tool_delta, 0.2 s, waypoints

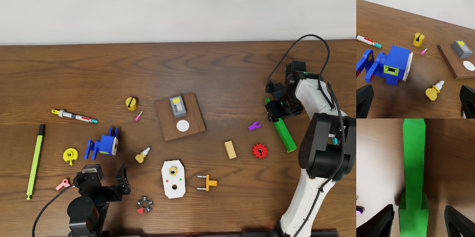R 361 913 378, 2 100 0, 95 -2 31, 54. L -200 793 164, 6 38 92, 97 -23 3, 90. Camera 932, 0 93 38, 100 0 0

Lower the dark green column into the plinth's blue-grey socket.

R491495506502497500501 L500500500
